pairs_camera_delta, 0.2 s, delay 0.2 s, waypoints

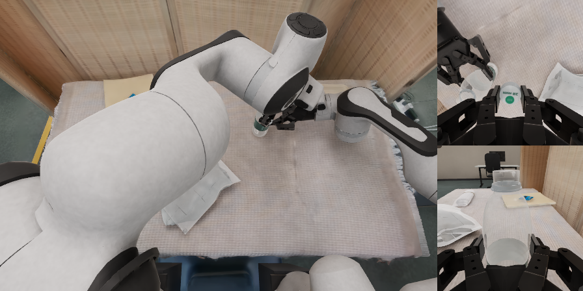R 171 -111 848, -96 9 26, 2 -92 39, 56. L 146 -82 700, 0 36 93, -51 80 -31, 28. Camera 873, -2 -39 -92

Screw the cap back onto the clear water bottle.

R: position x=+0 y=+0 z=+0 rotation rx=-0.3 ry=+0.2 rz=+0.4 grip=-40 | L: position x=+12 y=-34 z=+20 rotation rx=-1.9 ry=+1.2 rz=+1.6 grip=-28
